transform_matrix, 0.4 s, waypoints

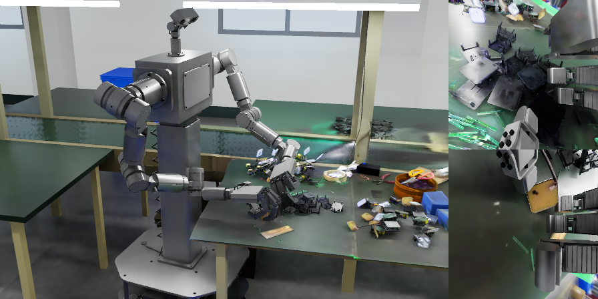R 408 -102 20, 33 17 -93, -86 46 -22, 30, tips -58 -69 135, -69 -116 136, -36 -112 119, -6 -90 64. L 460 51 26, 36 10 -93, 41 -91 7, 34, tips -56 85 126, -63 133 123, -33 138 122, -11 105 33. Base. Camera 850 -1635 867, -35 87 -34, 93 37 0
right matrix: -0.390 -0.860 0.329 0.408 -0.872 0.460 0.170 -0.102 -0.297 -0.220 -0.929 0.020; gripper: 0.030; thumb: -0.058 -0.069 0.135; index: -0.069 -0.116 0.136; middle: -0.036 -0.112 0.119; ring: -0.006 -0.090 0.064
left matrix: 0.834 0.414 0.363 0.460 0.409 -0.908 0.097 0.051 0.370 0.068 -0.927 0.026; gripper: 0.034; thumb: -0.056 0.085 0.126; index: -0.063 0.133 0.123; middle: -0.033 0.138 0.122; ring: -0.011 0.105 0.033
base: 0.000 0.000 0.000

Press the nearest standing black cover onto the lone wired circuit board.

right matrix: -0.389 -0.860 0.331 0.408 -0.873 0.459 0.165 -0.102 -0.293 -0.225 -0.929 0.020; gripper: 0.029; thumb: -0.058 -0.068 0.135; index: -0.069 -0.115 0.136; middle: -0.036 -0.111 0.119
left matrix: 0.834 0.408 0.371 0.462 0.402 -0.910 0.099 0.045 0.378 0.066 -0.923 0.068; gripper: 0.032; thumb: -0.057 0.084 0.127; index: -0.063 0.132 0.123; ring: -0.011 0.105 0.032
base: 0.000 0.000 0.001
